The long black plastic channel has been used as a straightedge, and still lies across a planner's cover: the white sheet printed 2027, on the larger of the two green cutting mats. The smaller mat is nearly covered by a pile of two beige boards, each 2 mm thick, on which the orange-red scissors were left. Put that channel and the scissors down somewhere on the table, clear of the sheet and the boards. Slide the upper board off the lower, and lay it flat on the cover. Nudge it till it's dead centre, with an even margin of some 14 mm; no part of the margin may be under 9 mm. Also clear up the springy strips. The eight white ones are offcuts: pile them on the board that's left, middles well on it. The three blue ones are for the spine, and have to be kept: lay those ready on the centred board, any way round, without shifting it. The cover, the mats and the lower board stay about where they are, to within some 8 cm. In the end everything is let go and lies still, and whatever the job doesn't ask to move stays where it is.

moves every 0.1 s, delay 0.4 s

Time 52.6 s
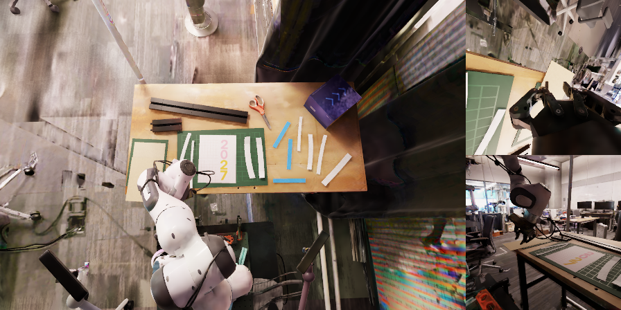C576 R409817282440579485427439470036e477681215

R513501489498516503500
R508504495500510501500
R504505501502506500500
R501506505503503499500
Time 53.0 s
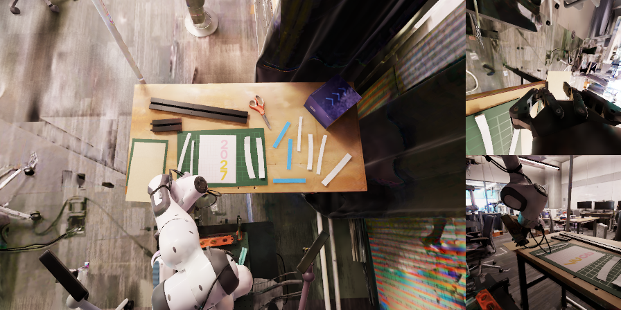C576 R413817275431572494428431493036e479679208

R499507507503501499500
R498509507
R497511508502500498500
R497511508
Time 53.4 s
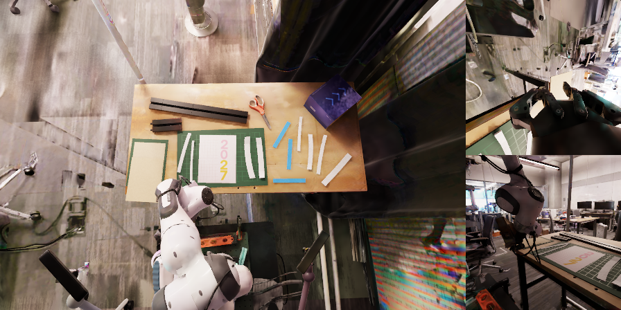C576 R416819271428570500430428503036e479679205

R497508509
R497505510
R496503511
R496501512
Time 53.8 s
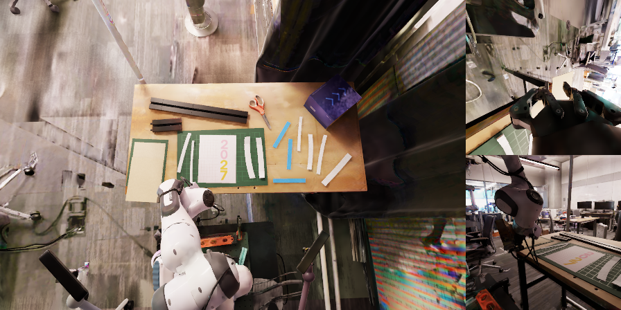C576 R416822270428569501431428503036e479679207

R496501512
R496501512
R496501510
R497501507
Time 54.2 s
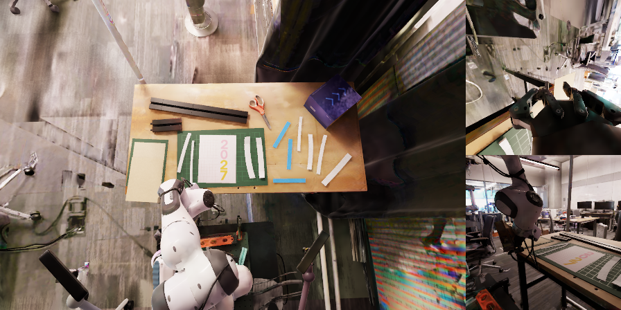C576 R416823269428570501431428504036e478679208

R498502504
R500501502
hold
hold
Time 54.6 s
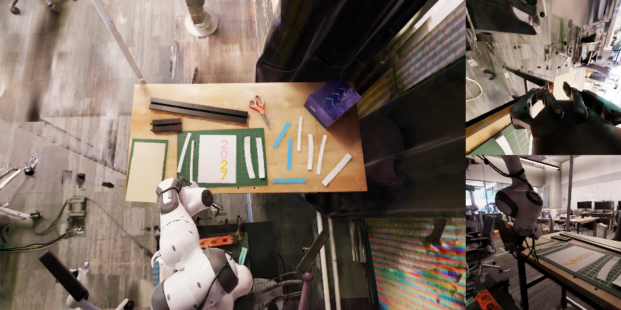C576 R415822271429571502430429502036e478679209

hold
hold
R496505498500501500500
R492511496
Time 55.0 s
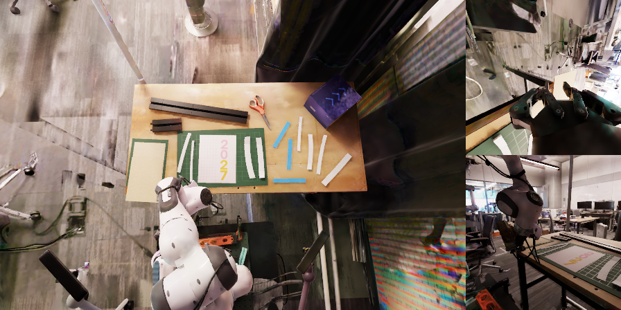C576 R415823272429571502429429502036e478680210

R491512496
R488512496499501500500
R486511498
R486509500
R487506500
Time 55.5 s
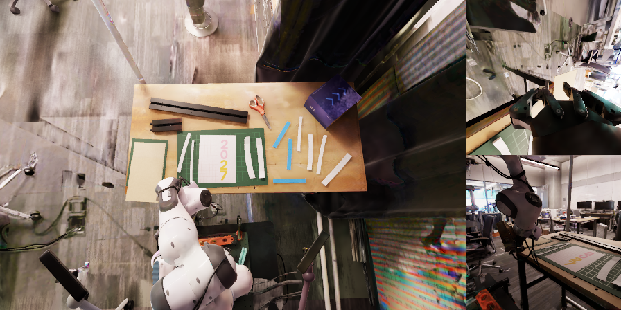C576 R414824272429571503429429502036e477680211

R488504501
R488502502
R491502501
R492501501
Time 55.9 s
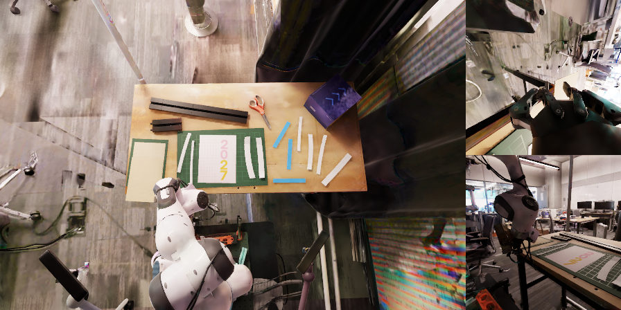C576 R411827271429570503430429504036e476681214

R493501501
R494501501
R495501501
R496501501
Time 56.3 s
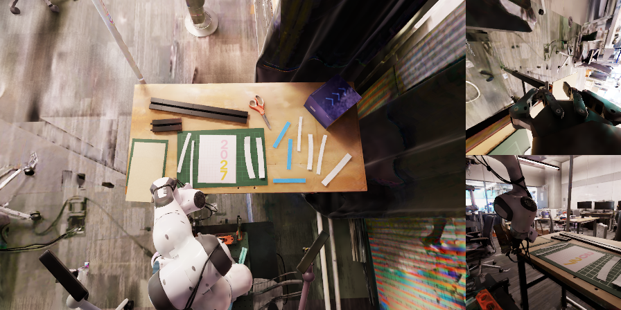C576 R408827271429570503430429504036e474682216

R497501500
R498501500
hold
hold
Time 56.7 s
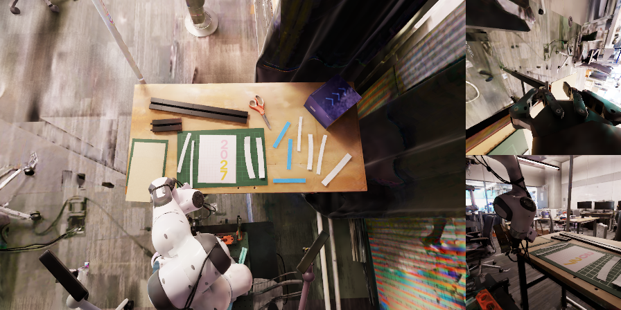C576 R406827271429570503430429503036e474682216

R499500500500500500464
R499500500500500500464
R499500500500500500467
R500500500500500500477
R500500500500500500486
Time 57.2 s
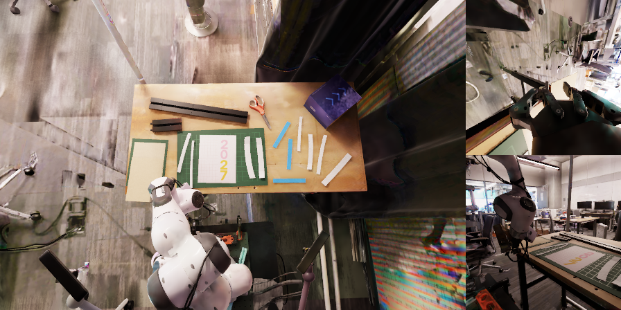C576 R406828271429571503430429504034e474682217

R500500500500500500487
R501500500500500500487
R501500500500500500487
hold
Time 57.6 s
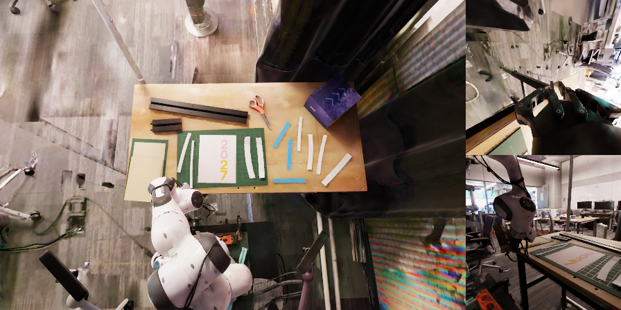C576 R405828271429571503430429504013e474682217

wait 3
R500492500
R500484500
R498476500
R497469499
R495465497
R495464494
R495465492498500500490
R494467491498500499491
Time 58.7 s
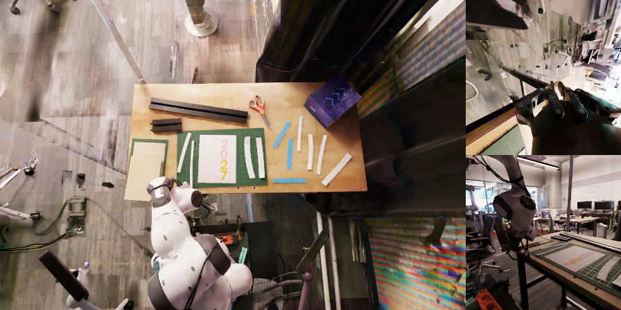C576 R405825272429570504430429503011e474681215

R493468490498500499492
R493469489498500500493
R492471489
R491472490
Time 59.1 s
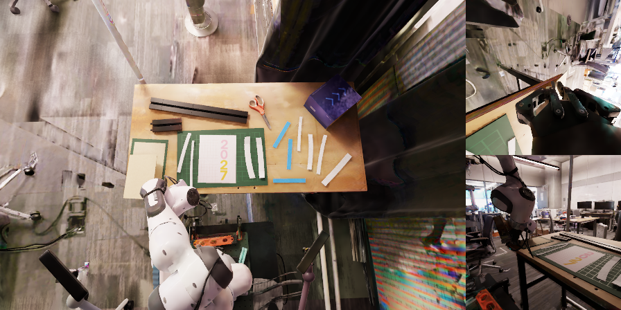C576 R402817274429570505430429502008e476679207

R490472491
R488471493
R488462502
R488453509
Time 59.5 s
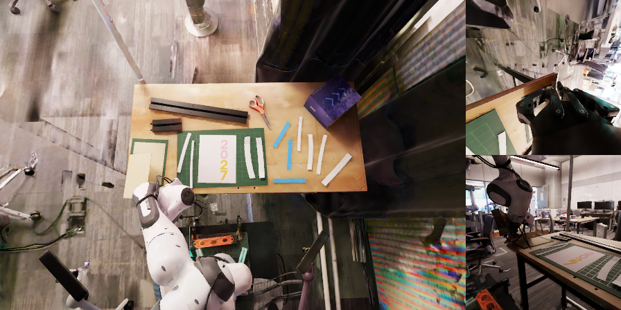C576 R398809274429570505430429502005e477678201

R489452512
R491455512
R497469507497500500497
R502482502497500500497
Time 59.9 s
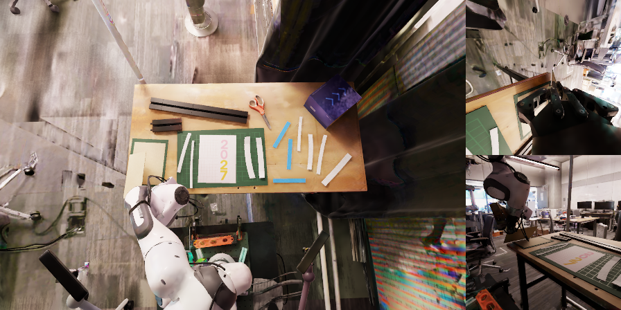C576 R394801275429571505429429502003e479678195

R504491498496500500497
R505495496496500500497
R505495496496500500497
R505495496497499500497
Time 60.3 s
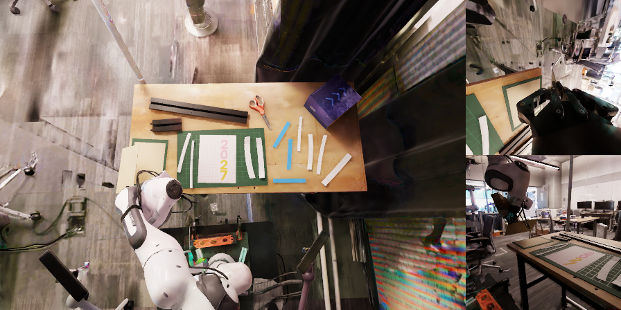C576 R390790279429570506430429501002e480678191

R504495497
R503496498
R502498498
R501500498
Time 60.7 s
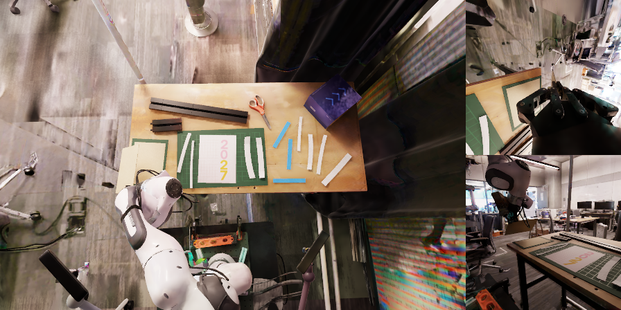C576 R391789279429571505430429503002e480678191

R501501498
R501502498
R501502498
R501501499
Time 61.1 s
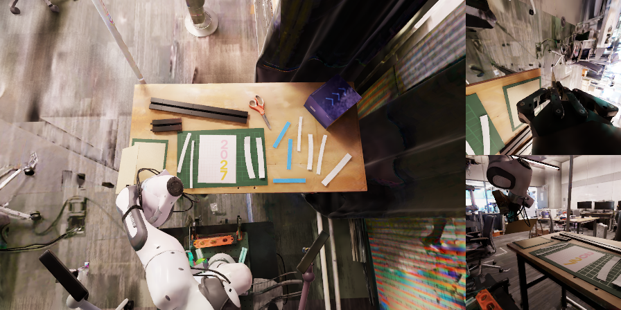C576 R391788278429570503430429503002e481677190

hold
hold
hold
R507500507e500500502
R528498526501499500497e502500509
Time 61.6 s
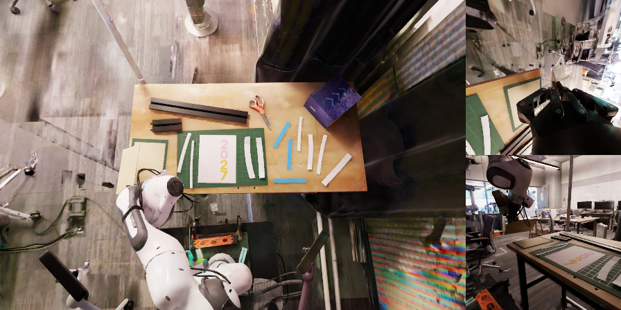C576 R392788278429570503430429503002e481677189

R562497550502498501497e505499519
R602496571502498502497e510500528
R583496559502498503497e508500526
R608499558503497502497e512500533
R632505546502496501497e517501536
R603506534502496501497e513502532
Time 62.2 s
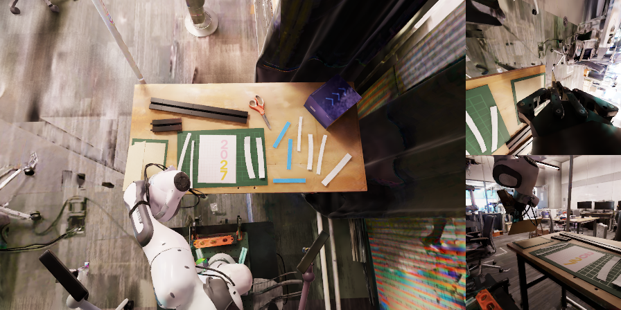C576 R402788285430572503428430503002e482677190

R623508522501497501497e518502533
R628511505500497501497e520503531
R628511493499497500497e522504528
R601509491e519504525
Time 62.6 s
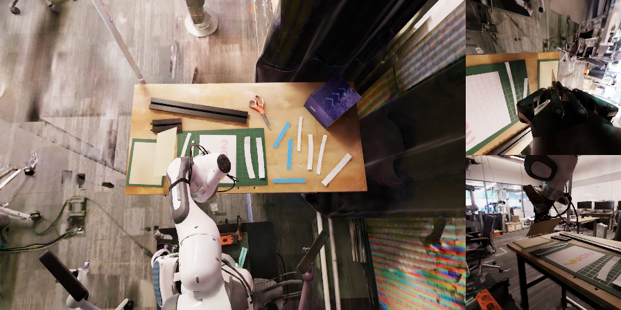C576 R439787300430571504429430502002e486677195

R558507498e512503521
R521506506501497501497
R502505511501496500497
R499505512501496500497
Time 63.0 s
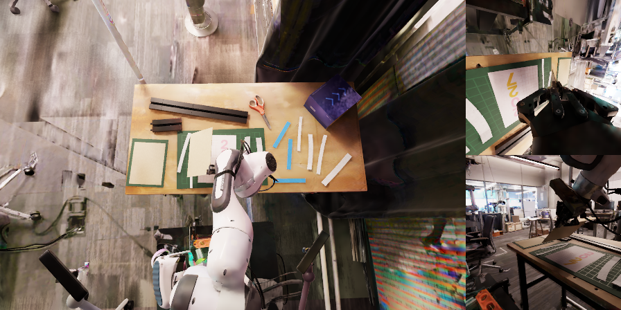C576 R478788299430571502429430503002e491678199

R500505512502496500497
R501504512502497500497
R502504510
R501503507
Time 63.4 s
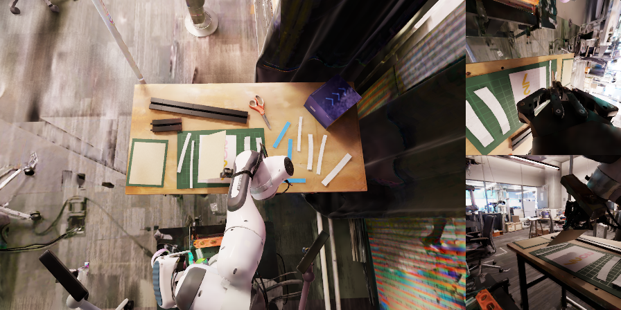C576 R487789296429570502430429504002e493678201

R500502504
R499500502
R499498501
R499497500
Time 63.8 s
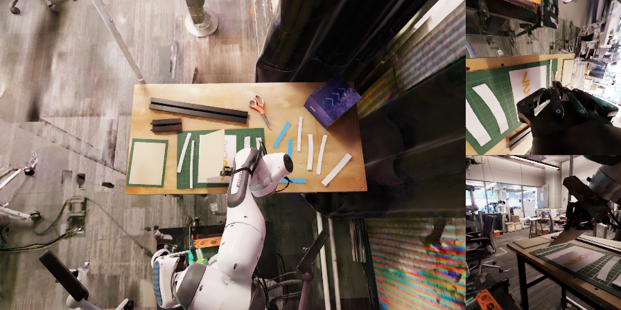C576 R488790299429571501429429502002e494678203

R499498500
R499498499
R499498499
R499498499
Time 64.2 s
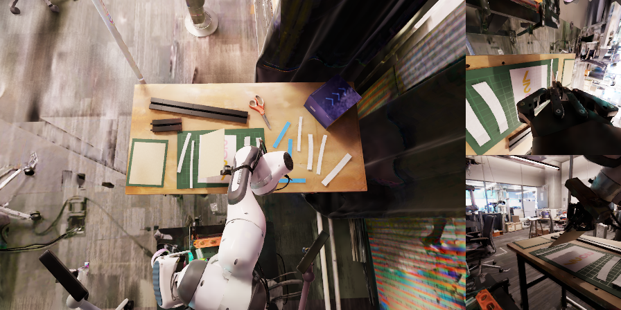C576 R488791300429571500429429501002e494678205

R499498499
R499499499
R499499498
R500499498
R500499498
R500500498
R500501498
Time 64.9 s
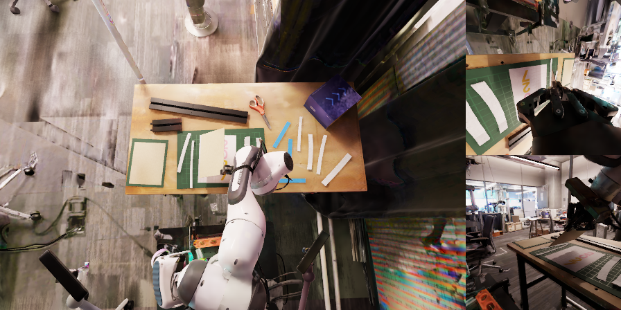C576 R488790300429570501430429501002e494678205

R500501498
R500501498
hold
hold
hold
